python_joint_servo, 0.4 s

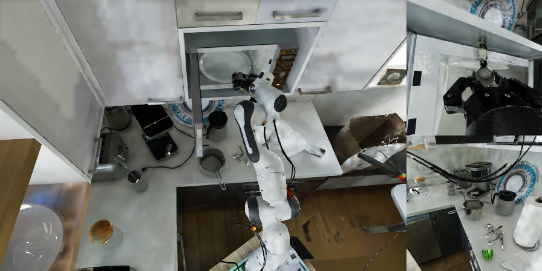R joints -15 21 -15 -56 35 139 -34, 770 -306 601, 91 -12 -39, 11 99 -5, 55. Camera 115 309 1439, 45 -28 -85, -53 -85 0
arm.servo_j([-0.261, 0.374, -0.264, -0.970, 0.609, 2.430, -0.598])
arm.gripper.move(0.055)

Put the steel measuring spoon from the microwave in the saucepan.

arm.servo_j([-0.243, 0.162, -0.286, -1.184, 0.559, 2.385, -0.632])
arm.gripper.move(0.015)
